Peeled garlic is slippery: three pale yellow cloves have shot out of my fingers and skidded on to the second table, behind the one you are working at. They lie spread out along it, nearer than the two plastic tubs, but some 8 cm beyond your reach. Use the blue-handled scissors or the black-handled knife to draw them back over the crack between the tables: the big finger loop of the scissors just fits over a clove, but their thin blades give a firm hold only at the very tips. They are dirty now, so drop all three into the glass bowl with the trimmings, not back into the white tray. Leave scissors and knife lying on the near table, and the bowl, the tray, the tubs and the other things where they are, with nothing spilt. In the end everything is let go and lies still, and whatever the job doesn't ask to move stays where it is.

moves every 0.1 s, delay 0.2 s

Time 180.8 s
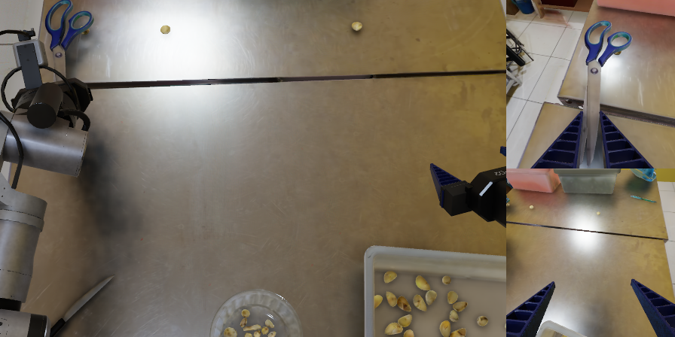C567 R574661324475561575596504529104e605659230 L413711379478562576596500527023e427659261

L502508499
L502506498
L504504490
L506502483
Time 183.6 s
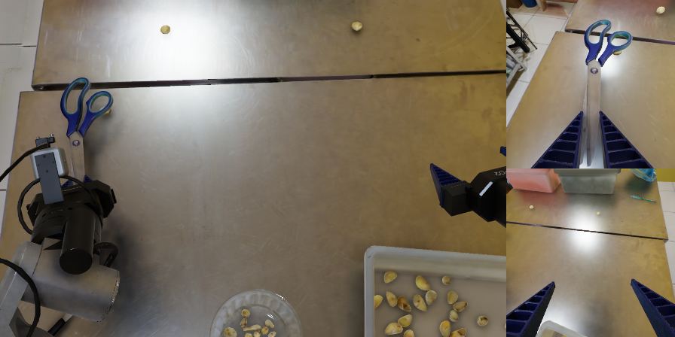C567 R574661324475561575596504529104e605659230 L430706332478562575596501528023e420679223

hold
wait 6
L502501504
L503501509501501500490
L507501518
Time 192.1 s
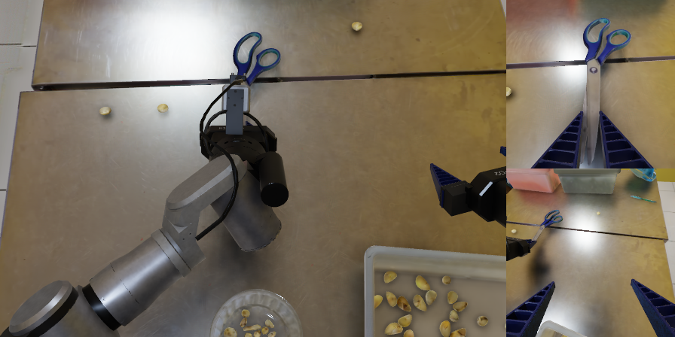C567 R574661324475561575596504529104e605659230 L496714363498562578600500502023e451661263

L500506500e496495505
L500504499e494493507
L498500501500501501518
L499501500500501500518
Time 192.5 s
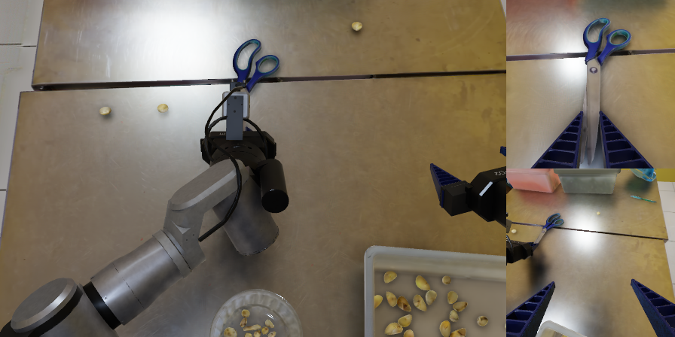C567 R574661324475561575596504529104e605659230 L496716362498562578600500502023e451660263

L499500500500500500515
hold
hold
hold
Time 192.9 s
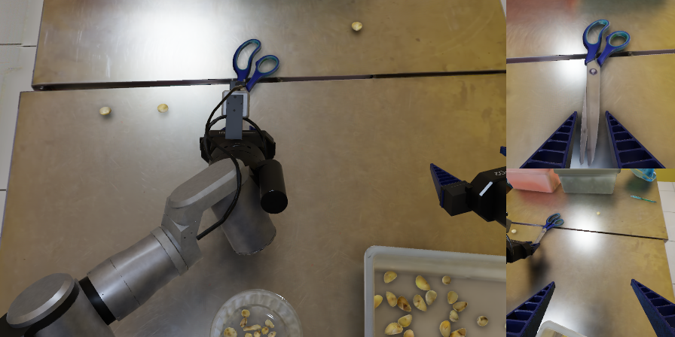C567 R574661324475561575596504529104e605659230 L496716363499562578600500501039e450659264

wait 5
L500494500
L500487500
L498481503
L495480504500501500500
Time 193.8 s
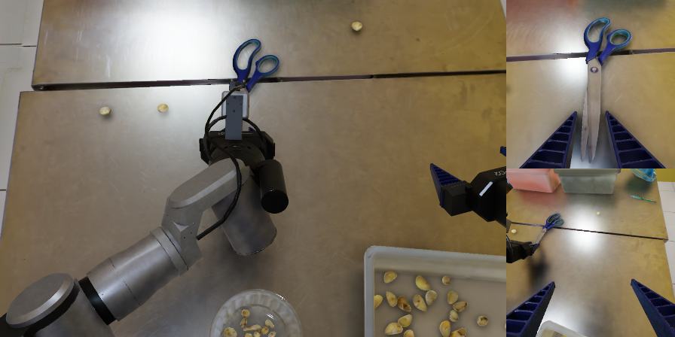C567 R574661324475561575596504529104e605659230 L496716362498563578600500502039e450659264

L479482508497502500500e475487511
L466484511495504500500e466484512
L452486516495504501500
L451491516493505500500
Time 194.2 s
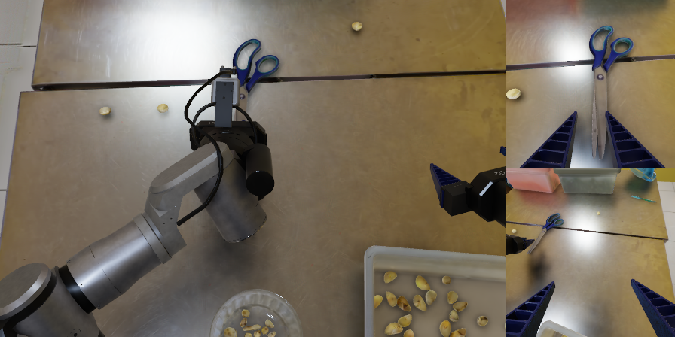C567 R574661324475561575596504529104e605659230 L487709364500567574600501499039e442655267

L452493516494504500500
L456494515495502500500
L466498511496502500500
L471499511497502500500
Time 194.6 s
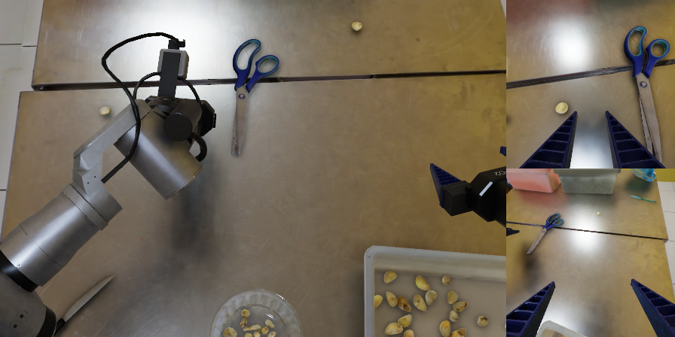C567 R574661324475561575596504529104e605659230 L471707368505573568600500492039e431650269

L483504507
L488506505499500500500
L496508502
L498506502
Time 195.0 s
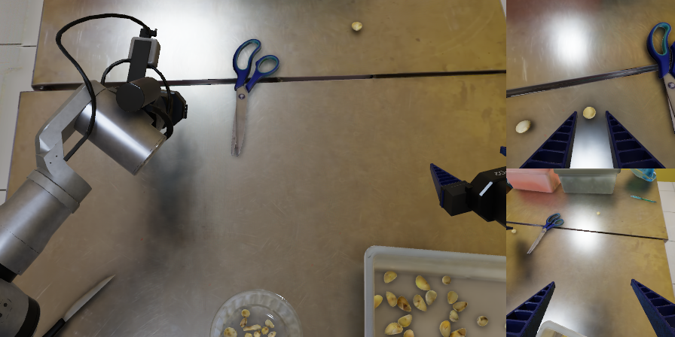C567 R574661324475561575596504529104e605659230 L461709371507577564599500490039e427647270

L501502501
hold
hold
hold
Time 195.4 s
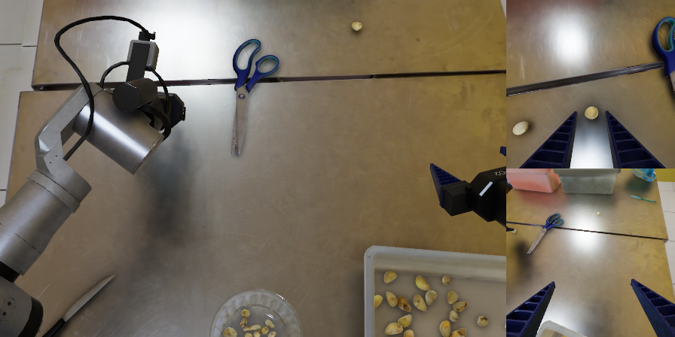C567 R574661324475561575596504529104e605659230 L460711371507577564599500490039e428647270

hold
L501505502
L501510502
L500512501
L499511500
L499508500
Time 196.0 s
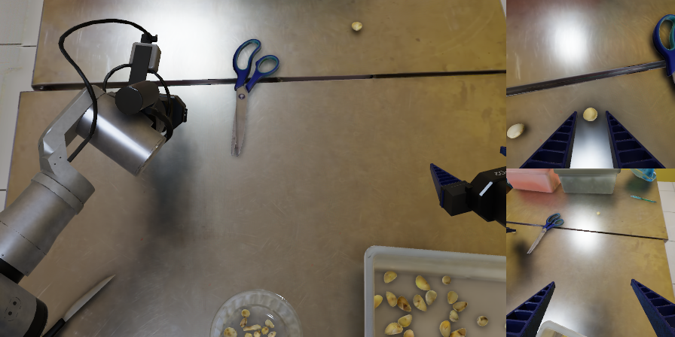C567 R574661324475561575596504529104e605659230 L461714372507577564599500490039e429648270

L499506500
L499503500500499501494
L499501500500500501494
L500500500500500500488
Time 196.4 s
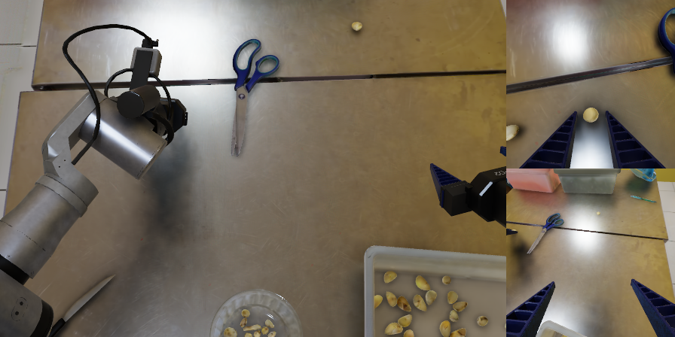C567 R574661324475561575596504529104e605659230 L461716372506577564600500490038e431648270

L500499500500500500488
L499499500500500500488
L499499500500500500488
L499500500500500500488
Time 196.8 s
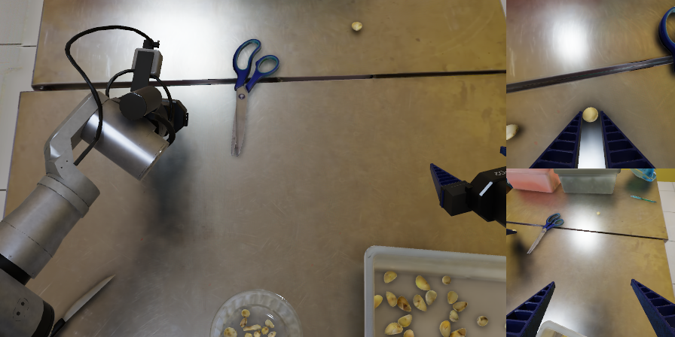C567 R574661324475561575596504529104e605659230 L461716372506577564599500490022e431649270

L500500500500500500490
L500500500500500500494
L500500500500500500494
L500494500500500500494
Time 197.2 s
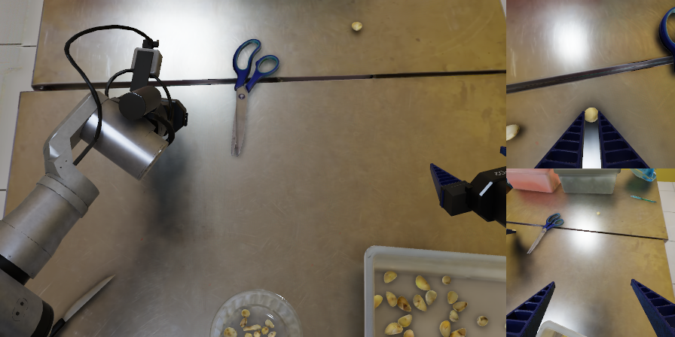C567 R574661324475561575596504529104e605659230 L461716372506577564599500490019e430648270

L500488500500500500504
L501476501
L502467501
L502477502
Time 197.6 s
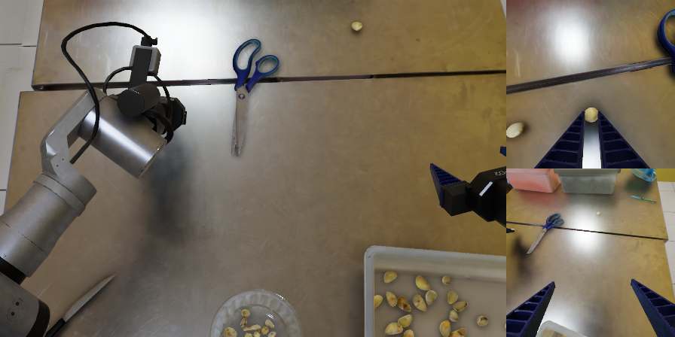C567 R574661324475561575596504529104e605659230 L460713372506577563599501490019e429648270

L502492501
hold
hold
hold
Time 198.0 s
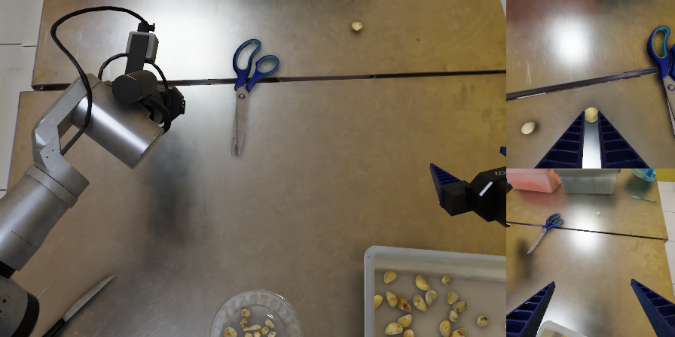C567 R574661324475561575596504529104e605659230 L461706372506577564599500490019e426646270

hold
L503499492499501500500
L507497485498503501500
L515493468497507502500
L521490455495510502500
L526488446494513503500
L527486445494513503500
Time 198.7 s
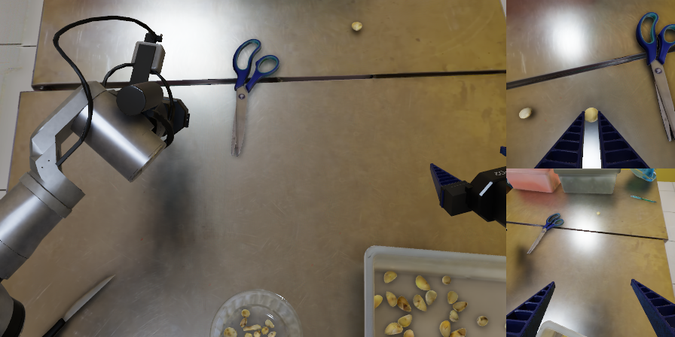C567 R574661324475561575596504529104e605659230 L464704362508579560599502484019e422646269

L528486443494514503500
L526486443494514503500
L526487443494513504500e499505497
L526487443494513504500e504504500
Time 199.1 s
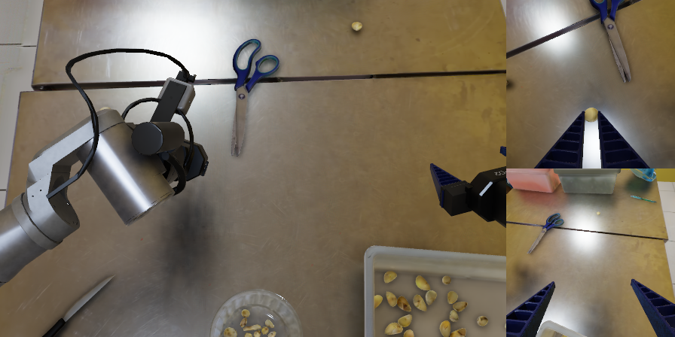C567 R574661324475561575596504529104e605659230 L476699336516586548593503463019e417646266

L529486442494513502500
L527486443495513503500
L527488443495513503500
L527490443494513503500e513488512
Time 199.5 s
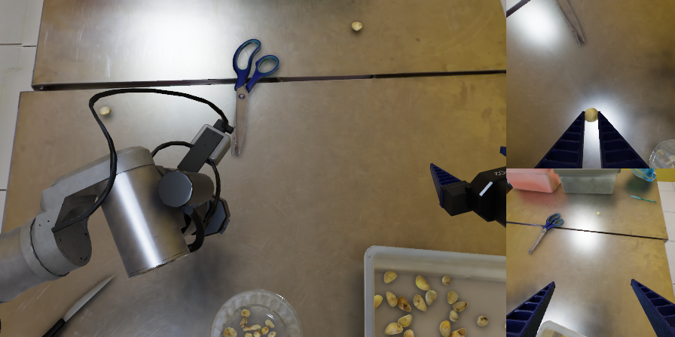C567 R574661324475561575596504529104e605659230 L485695315518591538586504449019e418646266

L527492443495512503500e516485514
L525494445496512503500
L523497449496511503500
L520498456496509502500
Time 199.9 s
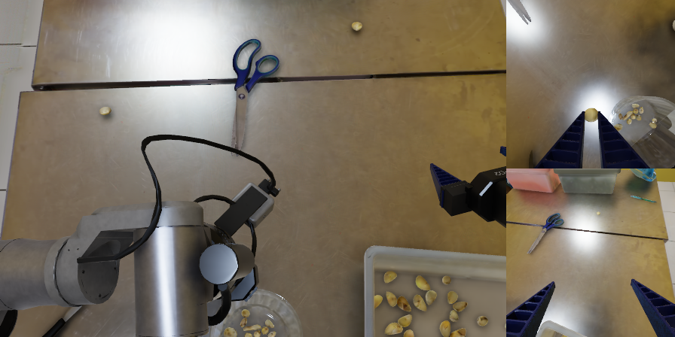C567 R574661324475561575596504529104e605659230 L496691291520594527576502435019e424643270

L516506465497508502500e515488509
L512513473498506501500e509486508
L506524486499503501500
L504532492
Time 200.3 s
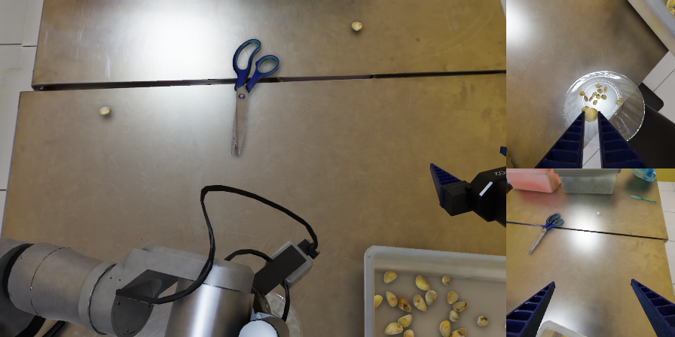C567 R574661324475561575596504529104e605659230 L504693274520596519568500427019e432643273

L501533496e496502498
L500529498e496497501
L498519503
L499512501
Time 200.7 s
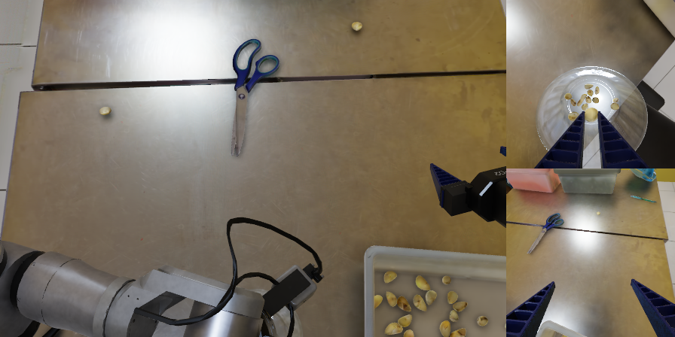C567 R574661324475561575596504529104e605659230 L506704271520596517566499425019e432644273

L500505501500501500514
L500502501500501500513e501496502
L500501501500500500509
hold
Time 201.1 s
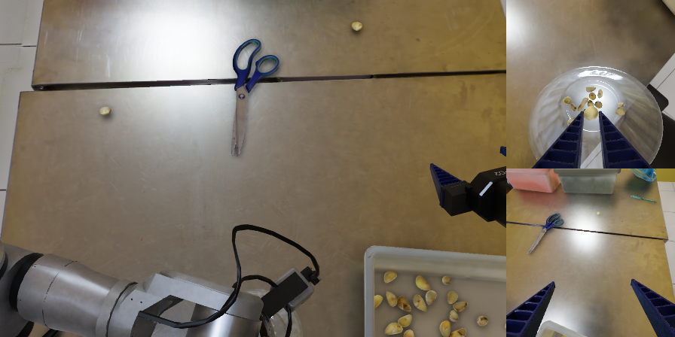C567 R574661324475561575596504529104e605659230 L506709271520597517566500425030e431643272

hold
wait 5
L500492500
L500484500
L500470501
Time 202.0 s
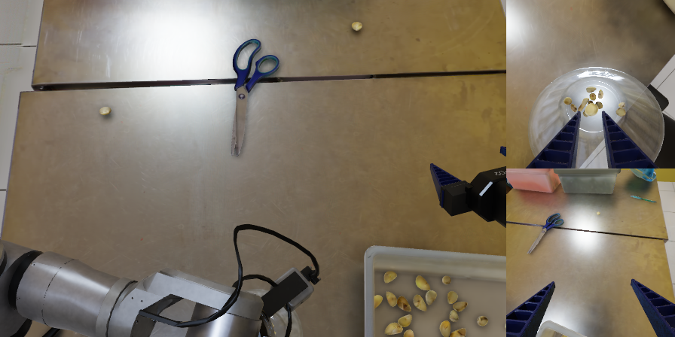C567 R574661324475561575596504529104e605659230 L505708271519597517566500425030e431641274

L500462501e504470511
L497465509502499499500e497466510
L493472515503498499500
L483484525503495499500
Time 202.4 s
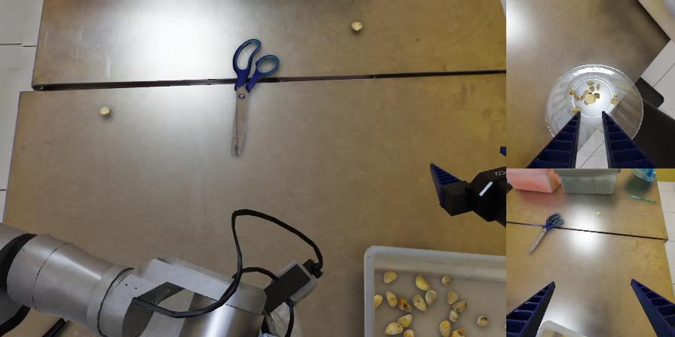C567 R574661324475561575596504529104e605659230 L505697271519597517567500425030e431635276

L476491535503493498500
L469501544503490498500e462491489
L465507549504489498500e462495486
L462510551505489498505
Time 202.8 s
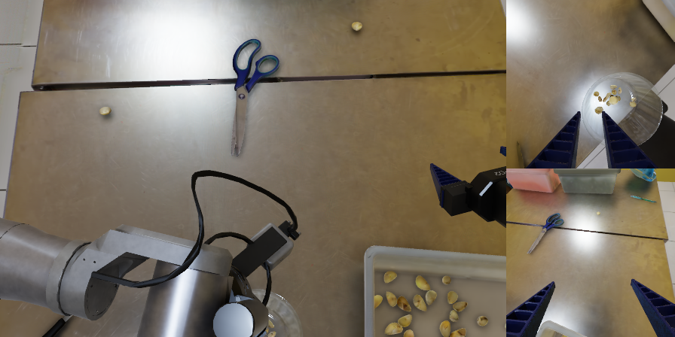C567 R574661324475561575596504529104e605659230 L497691283520595523572501431030e422628275

L463510549504489498505
L463510550504489498500
L463510551504488497500
L462510551504488497500
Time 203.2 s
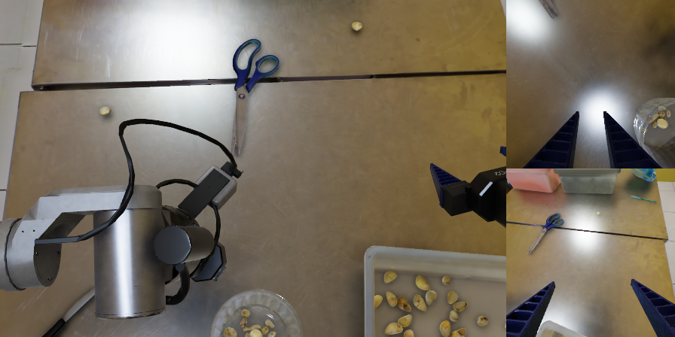C567 R574661324475561575596504529104e605659230 L482694304519593532582503442034e408627269

L462509551505488498500e489511489
L462509551505488498500e494512492
L463510550504489497500
L462510551504489498505
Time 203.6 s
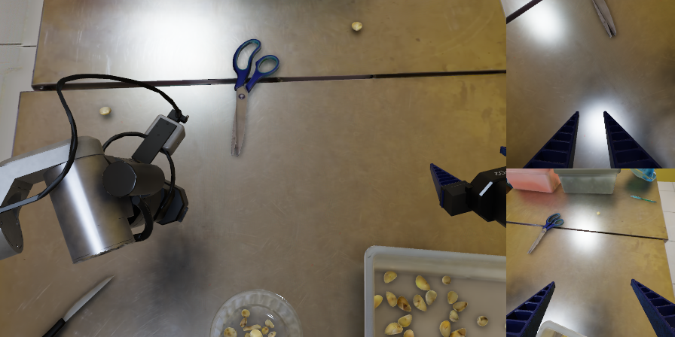C567 R574661324475561575596504529104e605659230 L465698327516589542591503458035e402629264

L461510552504488498505
L463510551504488497500
L462510550504488497500
L466509544504490498500
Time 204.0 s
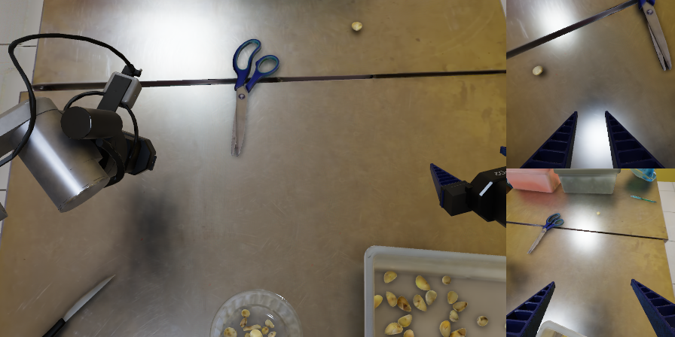C567 R574661324475561575596504529104e605659230 L450702349512586550596502473039e404632264

L470508540503491498500e519511508
L477508532502493498500e519511508
L479509525502493498500
L486510516502495499500
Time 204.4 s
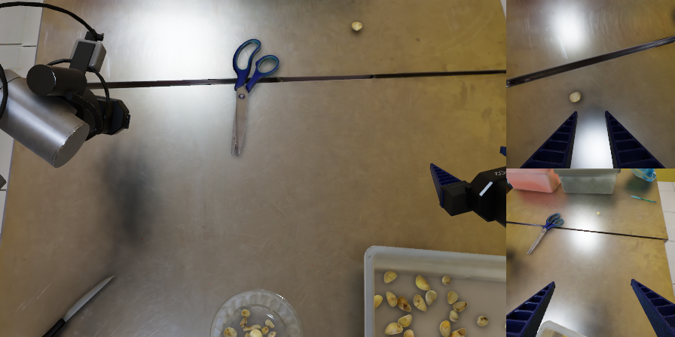C567 R574661324475561575596504529104e605659230 L438705365508583555599501484039e410636267

L493511510
L498511504
L499509501
L500505500
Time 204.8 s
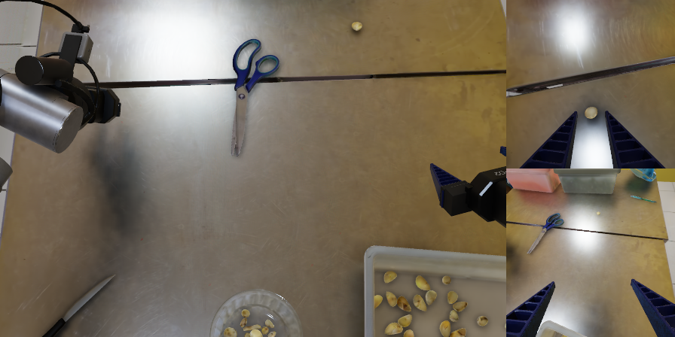C567 R574661324475561575596504529104e605659230 L434709370506582557599500489039e414638269

L500504499
L500502499
L501501499
L501501499
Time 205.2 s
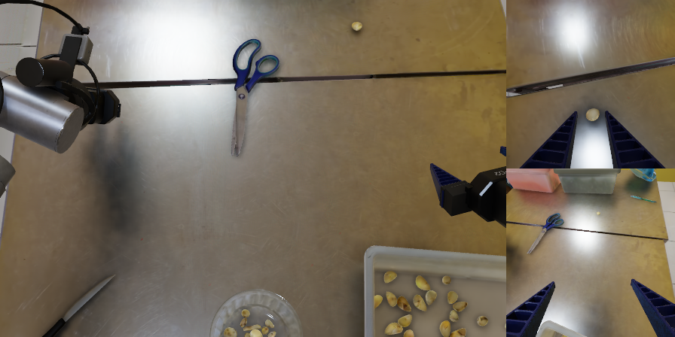C567 R574661324475561575596504529104e605659230 L434710370506582558599500489039e415638269

L501501499
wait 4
L501506498
L501512498
L500513499
L498511500
L498507500
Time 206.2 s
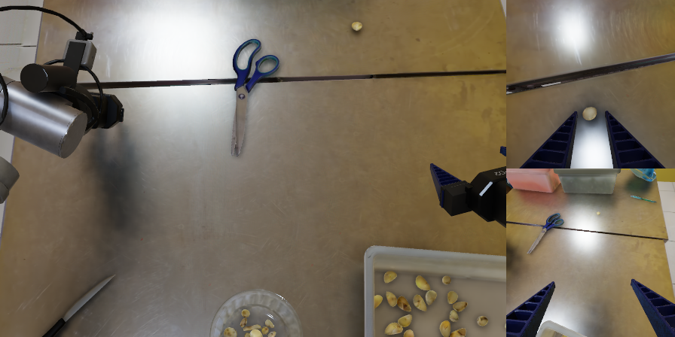C567 R574661324475561575596504529104e605659230 L435714369507582557599500488039e416640269

L498505500
L498502501500499501494
L499501501500499501494
L499499501500500500488
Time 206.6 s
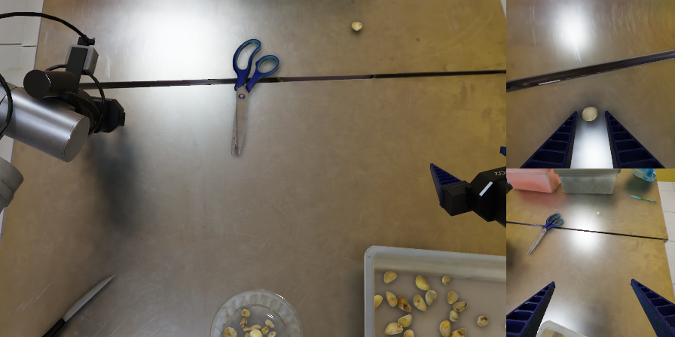C567 R574661324475561575596504529104e605659230 L435716369507582557599500489038e417641269

L499499501500500500488
L498499501500499500488
L499498501500499500488
L499499501500500500488
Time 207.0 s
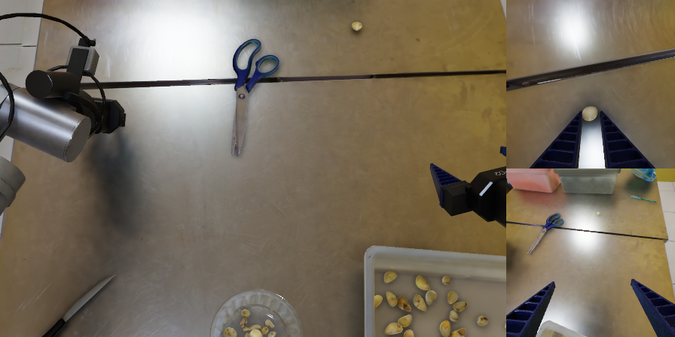C567 R574661324475561575596504529104e605659230 L435717369506582557599500489022e417641269

L499499501500500500490
L500500500500500500494
L501500500500500500494
L501494500500500500494
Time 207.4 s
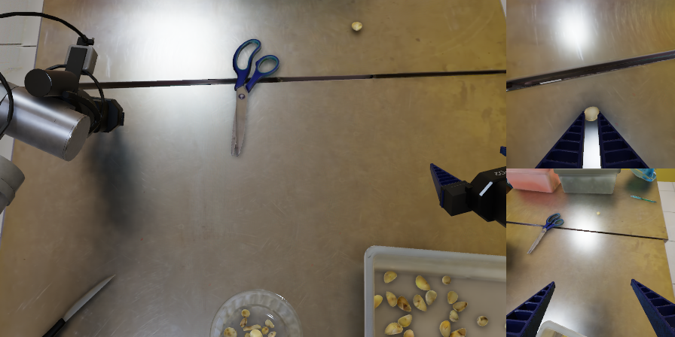C567 R574661324475561575596504529104e605659230 L434716369506582557599500489018e417640269

L500488500500500500504
L499476501
L500468501
L501478501
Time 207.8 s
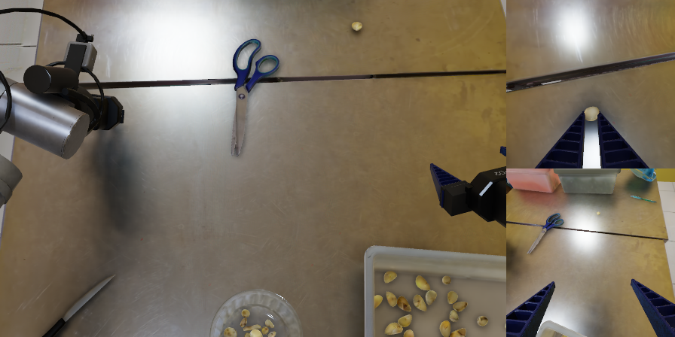C567 R574661324475561575596504529104e605659230 L434713369506582556599500490018e416639269

L501493501
hold
hold
hold
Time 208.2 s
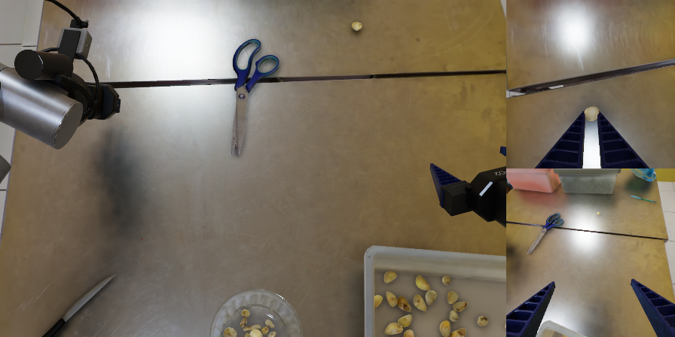C567 R574661324475561575596504529104e605659230 L435706370506582557599500489018e413636269

hold
L504499492499502500500
L509498485499503501500
L520494471498506501500
L529492459496509502500
L535490452496511503500
L537489449496512503500
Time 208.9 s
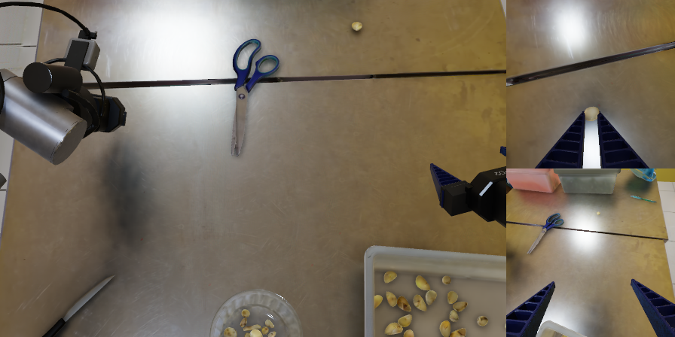C567 R574661324475561575596504529104e605659230 L440705361508584554599501484018e408636266

L537489447496512502500
L537489447496512502500e492502493
L537489446496512502500e497504496
L537488448496511502500
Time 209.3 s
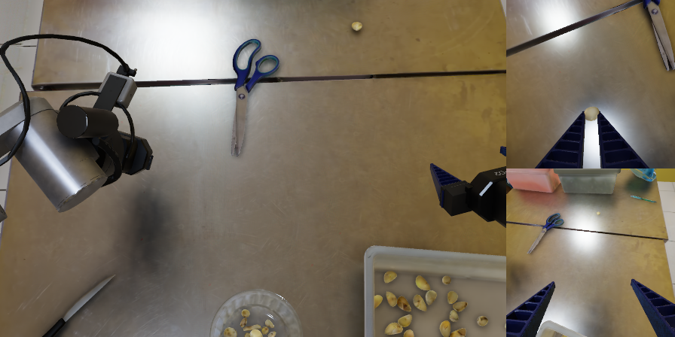C567 R574661324475561575596504529104e605659230 L454700340513587547595503469018e402634262

L537488448496511502500
L538487448496512502500
L537488447496512502500
L536489448496512503500
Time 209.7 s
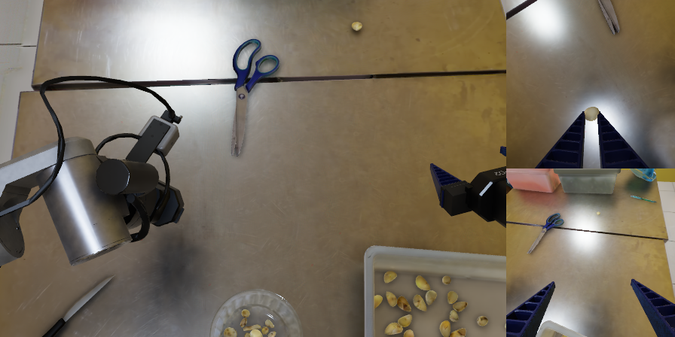C567 R574661324475561575596504529104e605659230 L471696316517591537588503453018e404634263

L537491447496512503500e523504514
L537491448496512502500
L536493448496512502500
L535494449496511502500
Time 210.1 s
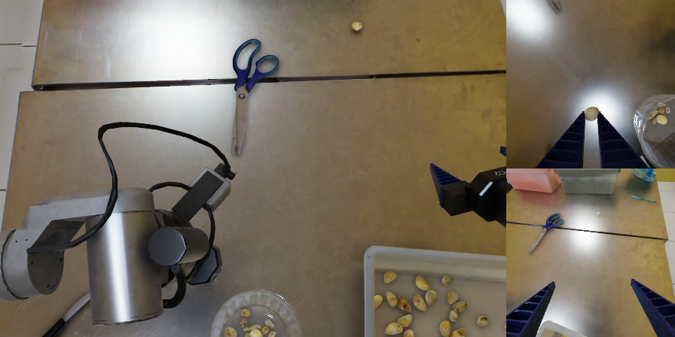C567 R574661324475561575596504529104e605659230 L484692297518594529581503441018e411635268

L531497454497510502500e533489516
L527499460497509502500e531484515
L521506470498508502500
L517513477499506501500
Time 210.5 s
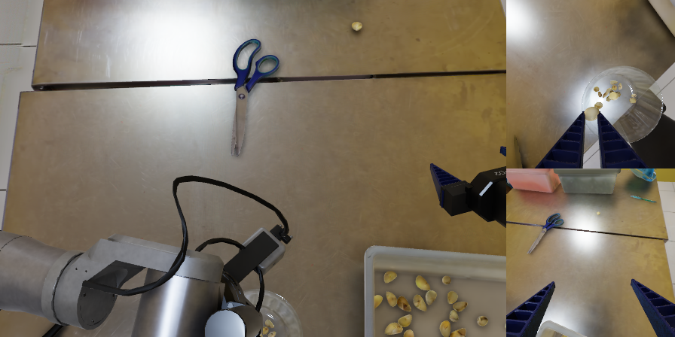C567 R574661324475561575596504529104e605659230 L499691275519596520571501429018e425635274

L509525486499503500500e509502501
L504533492e501504499
L499532499
L500528498
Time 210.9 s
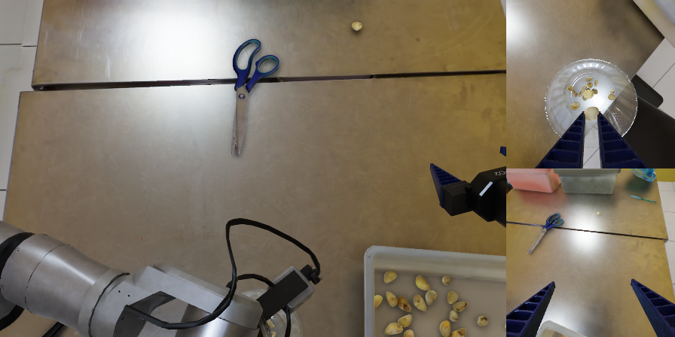C567 R574661324475561575596504529104e605659230 L504700269520596518566500425018e431635276

L500519499
L499513499
L500506500500500500514
L500502500500500500514
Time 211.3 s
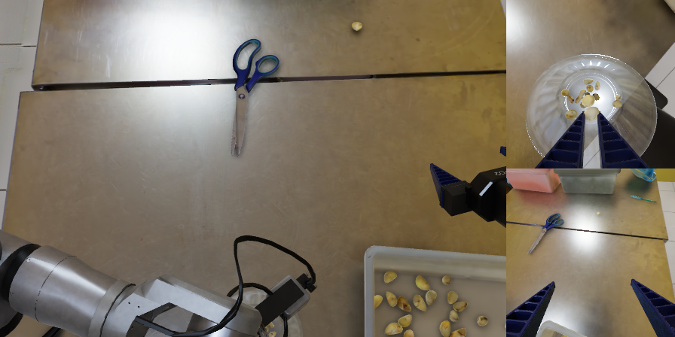C567 R574661324475561575596504529104e605659230 L504708268520596518566500425018e431638275

L501500500500500500510
hold
hold
hold
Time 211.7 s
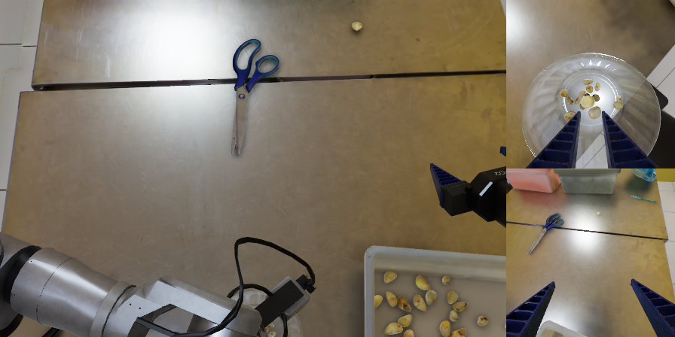C567 R574661324475561575596504529104e605659230 L504709268519597517566500425030e431639274

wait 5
R494504503 L500491500
R487507505500501500500 L500483500
R470516511500502500489 L500468502
R458522516501503499489e487508514 L499458502
R448527518500503499485e481510518 L494461506
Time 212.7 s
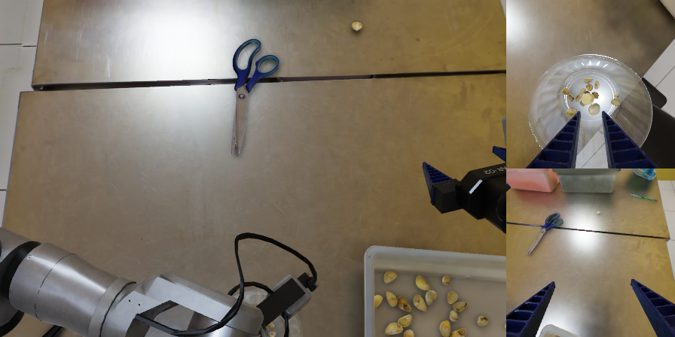C567 R571663326477562575596504526102e603660232 L504704268519597517567500425030e431636275

R446529519500503499491 L488469509e484469503
R443530519500502500487 L474480514e468472496
R444531519500503500490 L465486520
R445530520500503499486 L453493523
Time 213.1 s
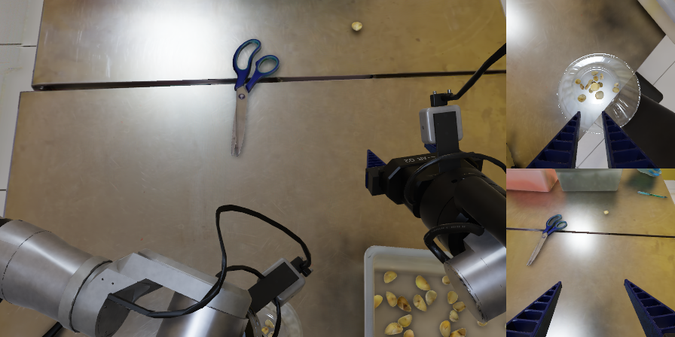C567 R552674334483561577598503519084e593665239 L499690270519597517567500425030e425626276

R445531520500503499491 L448495526
R446531520500504499486 L444496528
R447532519499504499490 L444496528
R447531519499503499486 L445497528
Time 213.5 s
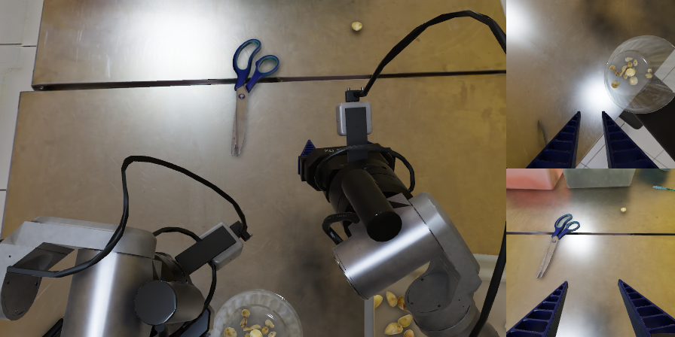C567 R531686343489560579599502513067e576670247 L480687281519597517566500424030e405619267

R449531520500503499491 L447497527e468492464
R453529518500504499489e467489521 L453497524e477494471
R459527516499504499493e471484523 L459498521
R468522514500502498492 L468498517
